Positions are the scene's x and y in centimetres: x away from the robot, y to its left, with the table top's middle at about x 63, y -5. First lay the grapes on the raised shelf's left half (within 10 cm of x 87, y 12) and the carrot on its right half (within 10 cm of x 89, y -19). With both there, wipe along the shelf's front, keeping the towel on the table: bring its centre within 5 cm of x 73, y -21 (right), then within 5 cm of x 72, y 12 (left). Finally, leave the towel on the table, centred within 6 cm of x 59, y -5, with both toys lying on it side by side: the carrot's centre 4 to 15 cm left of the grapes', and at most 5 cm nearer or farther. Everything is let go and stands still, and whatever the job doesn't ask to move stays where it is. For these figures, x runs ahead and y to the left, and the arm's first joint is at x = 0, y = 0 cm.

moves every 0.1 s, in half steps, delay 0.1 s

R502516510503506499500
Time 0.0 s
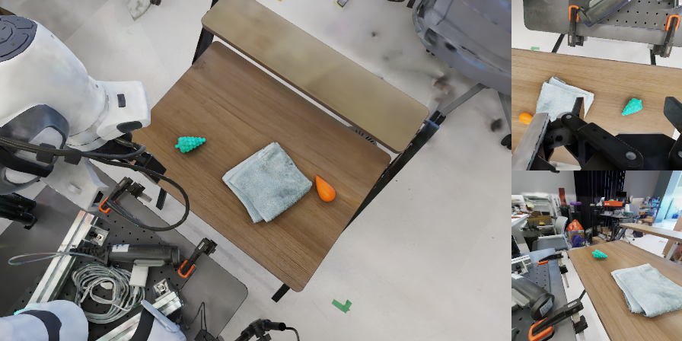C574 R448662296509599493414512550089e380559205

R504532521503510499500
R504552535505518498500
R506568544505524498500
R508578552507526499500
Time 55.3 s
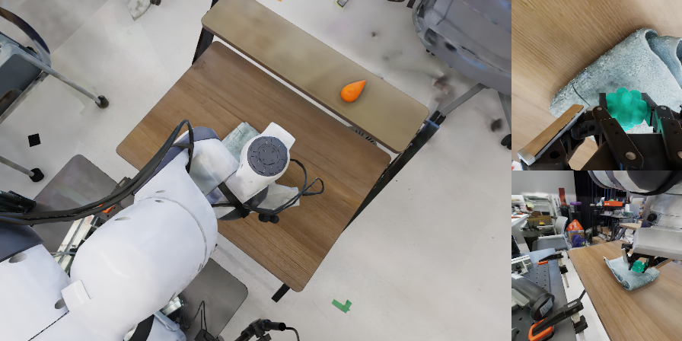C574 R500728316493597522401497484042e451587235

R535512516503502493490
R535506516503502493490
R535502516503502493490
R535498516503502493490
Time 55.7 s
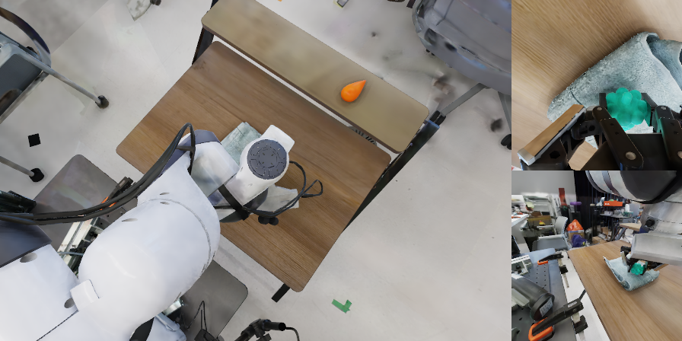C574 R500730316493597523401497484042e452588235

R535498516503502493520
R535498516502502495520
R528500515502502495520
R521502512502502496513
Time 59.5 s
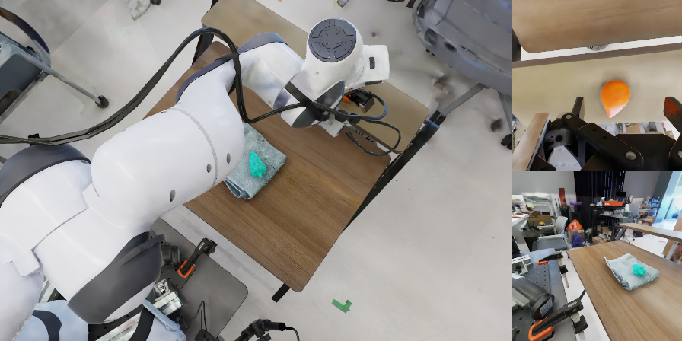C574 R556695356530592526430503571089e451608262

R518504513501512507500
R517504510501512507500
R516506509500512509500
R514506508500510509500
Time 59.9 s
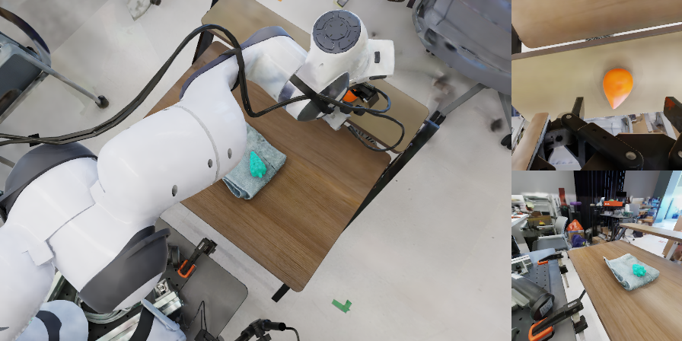C574 R559694358531592525434502575089e451612264

R512506508501510507500
R509508504501508507500
R502510501500506509500
R499510497499504508500
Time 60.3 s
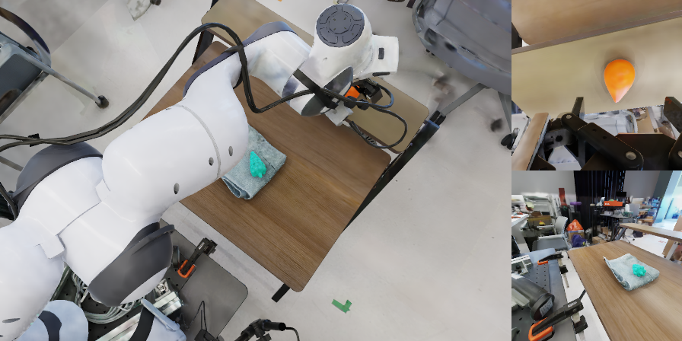C574 R561693359532591525436502577089e452615265

R498510495499504508500
R496510494499502508500
R494510493500502509500
R496508494501502507500
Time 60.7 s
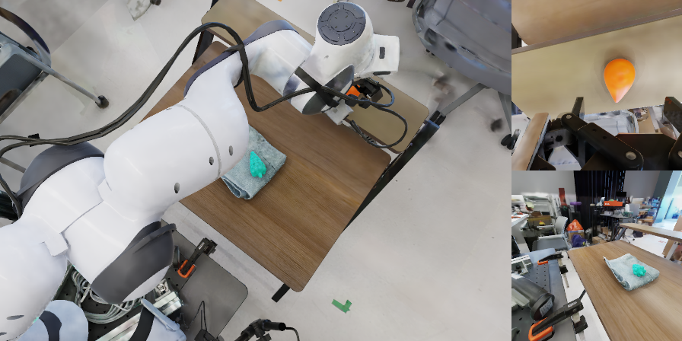C574 R561694359532592524436502577089e452616265

R497506497
R499504497
hold
hold
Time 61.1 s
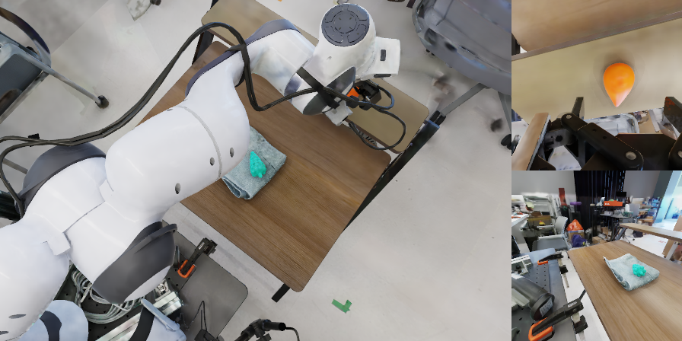C574 R561695359530592524437500578089e452617266

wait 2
R501514498500502500500
R501528498500506500500
R500528500
R500530500500506500500
R503528503501508498500
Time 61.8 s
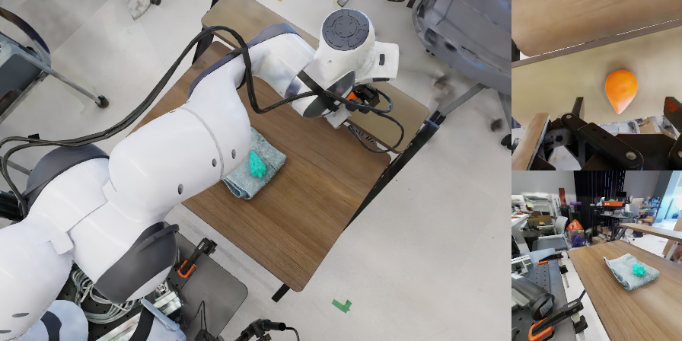C574 R561698358529593523438500578089e453618266

R504524506501508498500
R506522507502508496500
R505520509502506496500
R505518509502506495500
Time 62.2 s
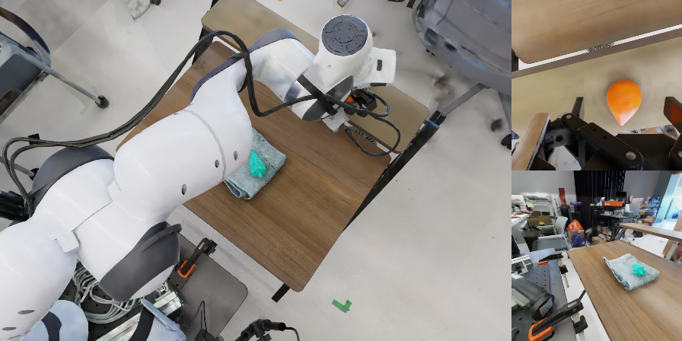C574 R560702357528594522439500579089e453621266

R505516509504506495500
R507514510504506495500
R505510509504506495500
R507504510502506495500
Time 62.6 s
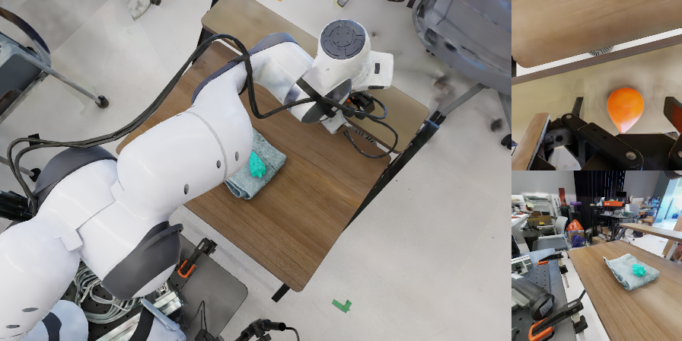C574 R560705357528594522439500579089e453622266

R507500510502504495460
R507498510502504495460
R505500509504504495460
R505500509502504495460
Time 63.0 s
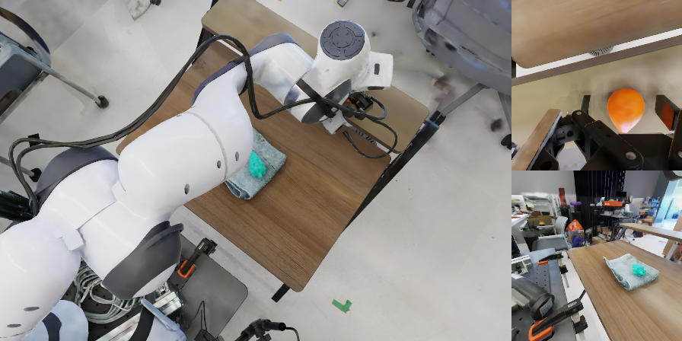C574 R560705357528594522439500579070e453622266

R503500508502504495460
R502502505502504496460
R499504502501502498460
R499506497500500500463
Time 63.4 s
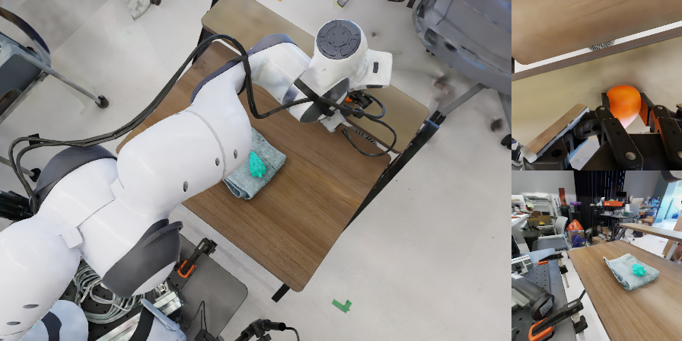C574 R561704359530593523440500580036e453623267

R500506496500500500463
R498506495499500502463
R498506495
R498506495
R498504495
R498504495
R498504495
R495486491
R490468487
R475448478497492501490
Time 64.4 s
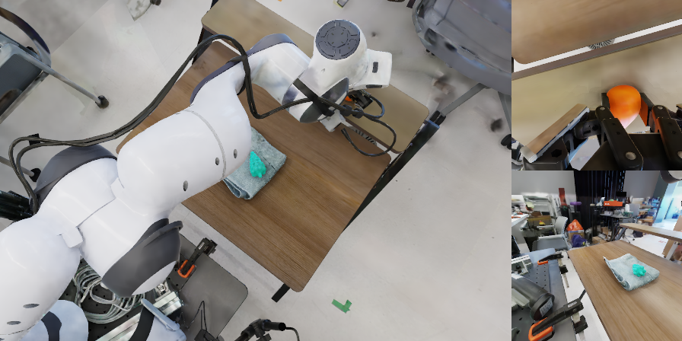C574 R561704359531592523441500581036e453622267

R456426471497486503490
R432424470497478503490
R414428466497472503490
R402450460496470500490
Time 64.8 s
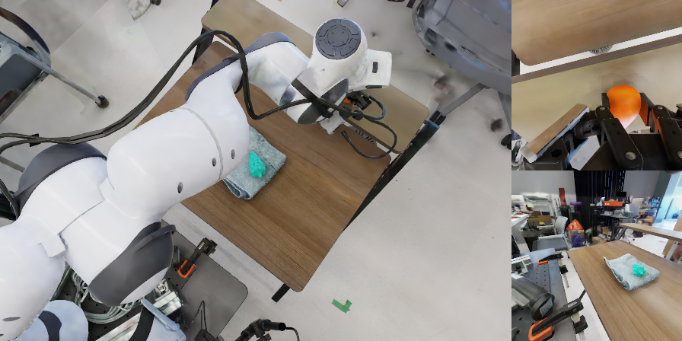C574 R557700356528593523437500578036e452613264

R394470457496470500490
R391486454496470500490
R392492452496470500490
R397494452496470500490
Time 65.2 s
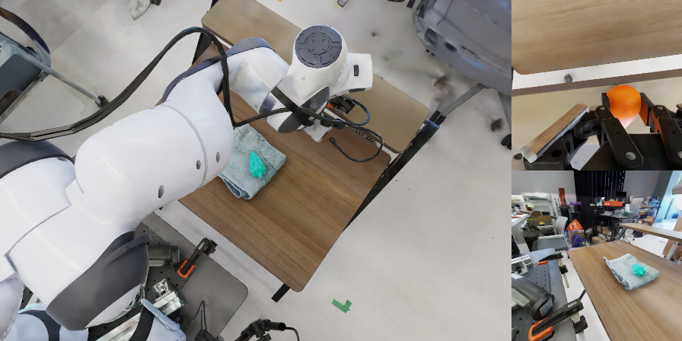C574 R543700351523594524427500569036e447599259

R400494453496470500490
R406494456496470498490
R410494457496470498490
R411496460499470497490
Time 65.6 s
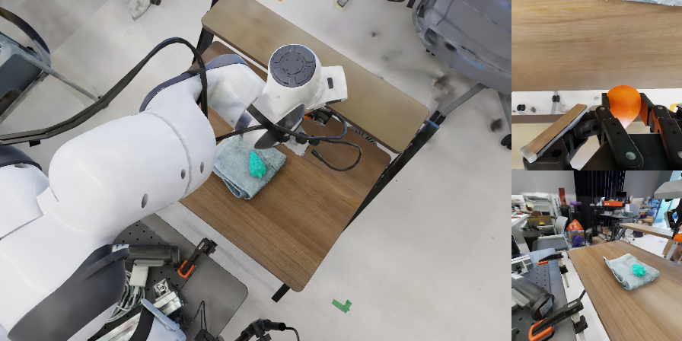C574 R531704346519595525420500560036e445591255

R412496461499470497490
R415498460499470497490
R417498461499470497490
R419496461499470497490
